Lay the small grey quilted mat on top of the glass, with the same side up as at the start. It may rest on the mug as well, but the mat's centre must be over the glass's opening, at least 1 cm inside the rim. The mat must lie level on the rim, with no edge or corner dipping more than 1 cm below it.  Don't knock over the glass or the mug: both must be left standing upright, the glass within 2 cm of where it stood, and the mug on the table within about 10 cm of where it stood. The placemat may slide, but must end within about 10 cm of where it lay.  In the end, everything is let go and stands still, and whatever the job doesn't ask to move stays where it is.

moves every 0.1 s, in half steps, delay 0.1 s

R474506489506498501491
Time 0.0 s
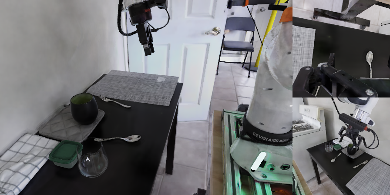C531 R504562423524593473486476404089e574456369

R446512477510496503491
R435516472511496504494
R421520464514496504490
R417522464516496505490
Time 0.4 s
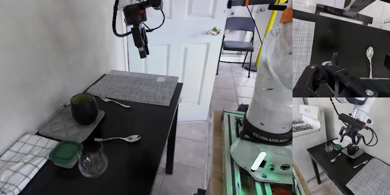C531 R498563420522595477488479403079e573456369

R412522463517496506492
R430516472514496504500
R429516474515496502489
R426516476517496503489
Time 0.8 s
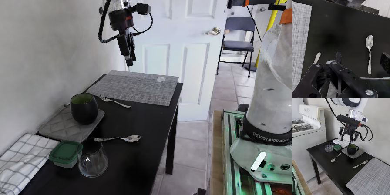C531 R485567414519597485492486401066e569457368

R416516477520496505493
R429514483517496503500
R427514482518496501490
R423516481518496501489
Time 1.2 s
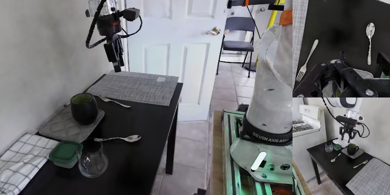C531 R474569409517598492494493400057e564458367

R413518478520496502492
R427516482517496503500
R424516480518496501489
R421518480520496502489
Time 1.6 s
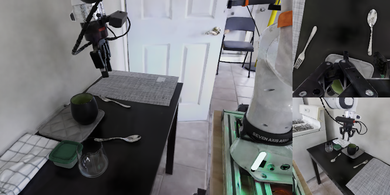C531 R465571405514599499497499400047e559459367

R411518477521494503492
R425516481517496503500
R422518479517496503489
R416518480517496503489
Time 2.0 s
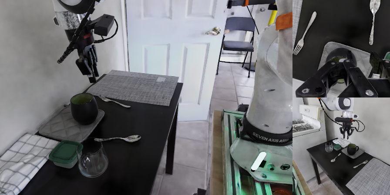C531 R453574400512599508500508400034e552462366

R408518477519496504493
R423516481517496503500
R419520479517496503489
R415522479519496504489
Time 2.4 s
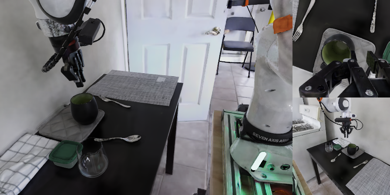C531 R443576396509599514502514401026e546464365

R408524475520494505489
R422522479517496503500
R423534481519496504486
R420542485520494505486
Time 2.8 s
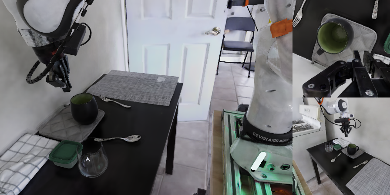C531 R432579392506597523504522403012e538469363

R414552483524494507490
R430546488520496505500
R437558492519496504500
R443568498516496505500
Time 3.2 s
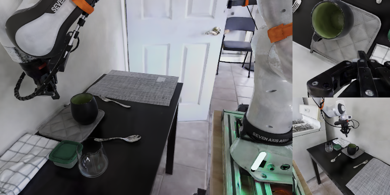C531 R422586388502595531506531405001e530474361

R441578504516496505498
R455566505512498503498
R463574511512498503498
R470578515512498503498
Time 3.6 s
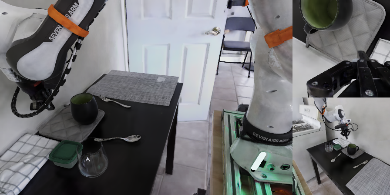C531 R417595388500594535507535407001e524480359

R475584515514498504498
R480574514512498503498
R483568513511498502498
R486556512510498503498
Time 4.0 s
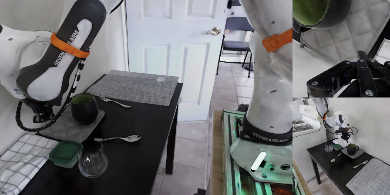C531 R415607389499592538508538408001e519486358

R486548512510498503498
R488542512510498503498
R489536510508498502498
R489530510508498502498
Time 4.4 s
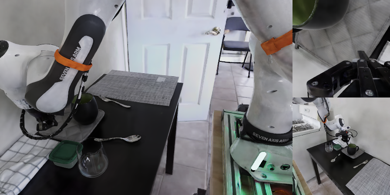C531 R415615390497591541508541409001e516490358

R490524508506498501498
R492522509506498501498
R492522509506500501498
R492522509506500501498
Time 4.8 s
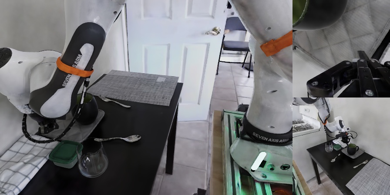C531 R414617391497591541509541409001e515492357

R491518506506500501498
R491514506506498501498
R492508505506498501498
R492506505
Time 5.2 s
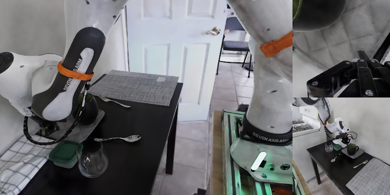C531 R414620391496591542509542410001e514493357

R492504505
R494504506
R495504504
R496504502
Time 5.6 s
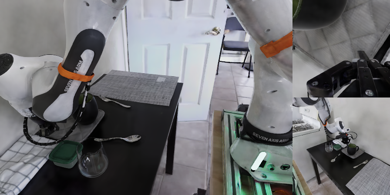C531 R414620391496590543509544410001e514493357

hold
hold
hold
hold
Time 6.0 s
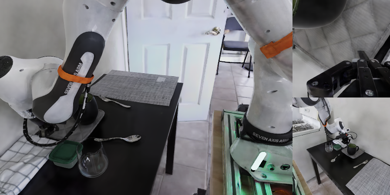C531 R413620392496590544509544411001e513494357

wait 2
R503504502
R506508506
R506512509
R506512509
R506514509
R508516510
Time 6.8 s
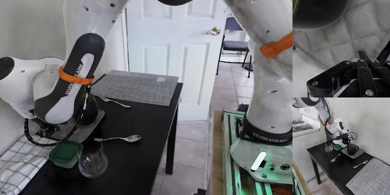C531 R413622393496590544509545411001e513495357

R507518511
R508516510
R508516507
R507518504
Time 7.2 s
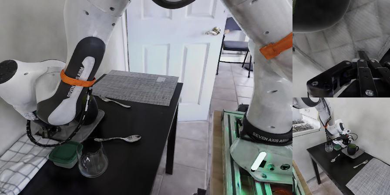C531 R414624394496589545509545411001e512496357

R506518501
R506520501
R503522502
R504524500
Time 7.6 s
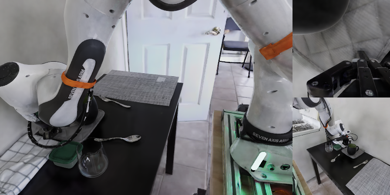C531 R414625394496589545509545411001e512496357

R500500500500500500498
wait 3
R502508501
R503516499
R512516512
R522518525
R536518541
R552520550
R568520550
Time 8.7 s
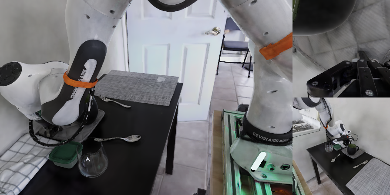C531 R414625398494588546509547412001e512496357

R583522548
R579522531496502495498
R583522525494502494498
R583522517494502494498
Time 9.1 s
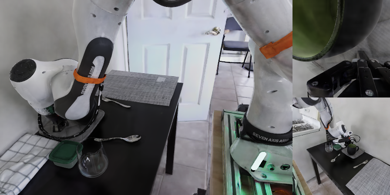C531 R418625404493588547509548413001e513494359

R584522516494504494498
R575522511494504494498
R574522509494504494498
R569520506494504494498
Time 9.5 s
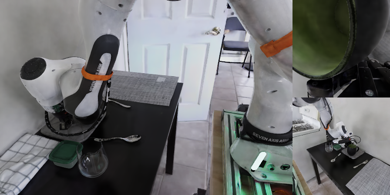C531 R423625407493588547509548413001e515492359

R569520506494502494498
R569520506494502494498
R567520505494504494498
R567520505494504494498
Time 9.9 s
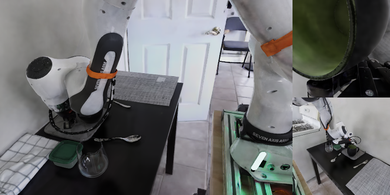C531 R426625409493588547509548413001e516490360

R564520506494504494498
R559520503494504494498
R554520500494504494498
R550520498494502494498
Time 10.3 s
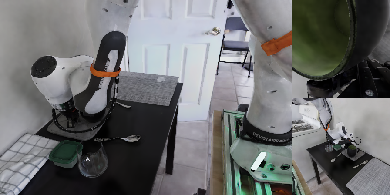C531 R428625410493588547509547412001e516490360

R547520496494502494498
R547518496494502494498
R547518496494504494498
R547518496494502494498
R547518496494502494498
R517510491494502494498
R488502488494504494498
R480502486494504494498
R467484461487512494498
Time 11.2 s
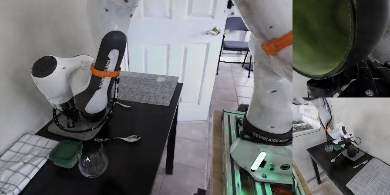C531 R427625410493588547509547412001e516489360

R462468442481520496498
R462466431474528496498
R467470427472532497498
R483482447477524495498
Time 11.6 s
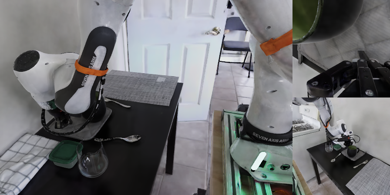C531 R421621402496591541499541409001e516490360

R488494453477524495498
R493504458475524494498
R491510457474526496498
R494508468481518496498
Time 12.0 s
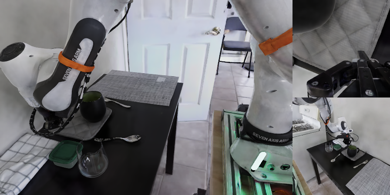C531 R418620394500595531486531406001e515491361

R494508471483516497498
R499508471484516495498
R500506469484516495498
R499504471484516495498
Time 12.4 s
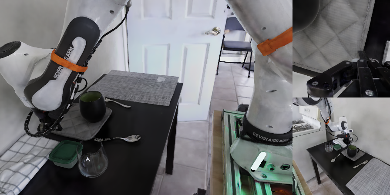C531 R416621391502596526480526405001e514493362

R499504471484516495498
R498504473484514495498
R499504474486514496498
R501504479489510496498
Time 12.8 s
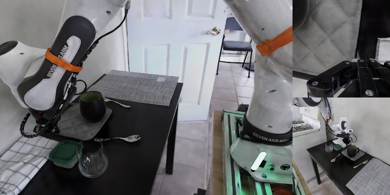C531 R415621388502597523476523406001e514494362

R505502484490508494498
R506502487491506495498
R507500488491506495498
R507500488491504495498
